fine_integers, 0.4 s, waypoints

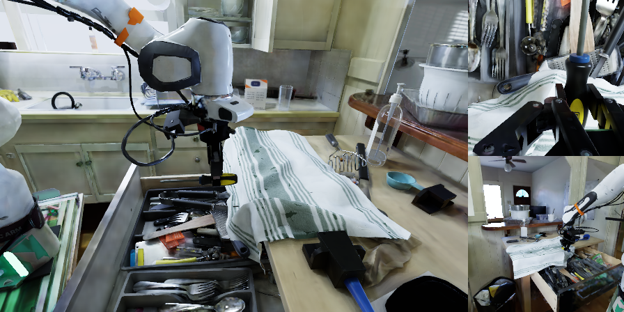R 460 -126 54, 3 -1 -100, 31 95 0, 29. Camera 271 -583 370, 41 79 -45, 89 -44 4
45987,-12596,5429,4833,30733,-7,2888

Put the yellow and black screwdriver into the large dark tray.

40131,-12397,-6771,5122,30318,-151,3
